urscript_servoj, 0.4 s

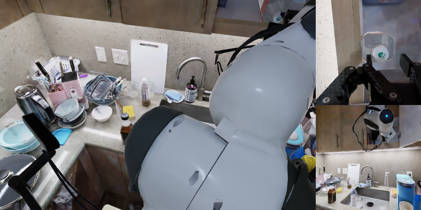R joints 6 -12 -25 -114 109 147 -26, 667 -180 699, 98 19 0, 0 0 100, 50. Camera -107 -10 977, 67 23 -70, 33 -95 0
servoj([0.0984, -0.2077, -0.4378, -1.9944, 1.9056, 2.5680, -0.4477])
rq_move(110)

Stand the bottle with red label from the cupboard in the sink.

servoj([0.1053, -0.1463, -0.4359, -1.9372, 1.9404, 2.5802, -0.4618])
rq_move(109)
